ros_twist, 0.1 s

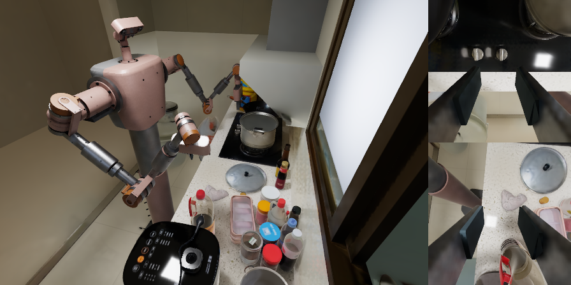R 394 -151 326, -7 44 -89, 99 16 0, 37. L 397 611 242, 10 1 -99, 7 -100 0, 36. Camera 718 -812 907, -28 78 -56, 94 34 0

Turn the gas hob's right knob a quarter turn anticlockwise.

right_twist: {linear: {x: 0.000, y: 0.000, z: 0.000}, angular: {x: 0.00, y: 0.00, z: 0.00}}
right_gripper: {position: 0.036}
left_twist: {linear: {x: 0.047, y: -0.010, z: -0.326}, angular: {x: -0.03, y: 0.16, z: -0.01}}
left_gripper: {position: 0.035}
